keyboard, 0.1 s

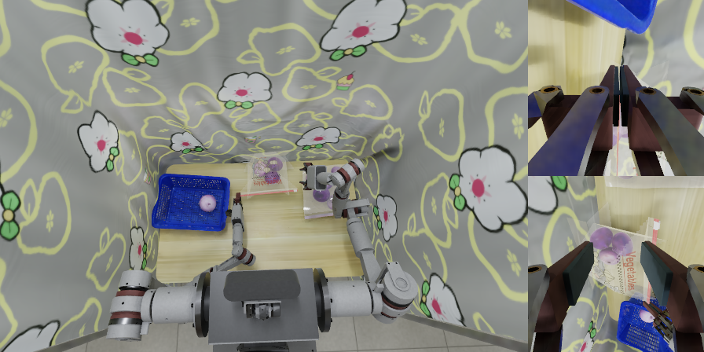R 159 1037 390, -18 91 38, 0 38 -92, 44. L -118 1221 358, -6 55 84, -13 -83 54, 2. Camera 1347, 0 94 35, 100 0 0

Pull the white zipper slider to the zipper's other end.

L> d1 f10 s6 i1 x2
